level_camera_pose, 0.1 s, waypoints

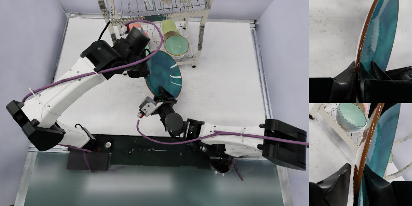R 16 637 253, -46 11 88, 61 -68 40, 19. L -31 579 304, 32 83 46, 94 -35 -1, 4. Camera 827, 0 95 30, 100 0 0
R504659313454511588561432540019 L492645326532583546594465499004

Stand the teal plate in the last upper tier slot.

R502656314453508588563434540000 L492645326531583546594465500000
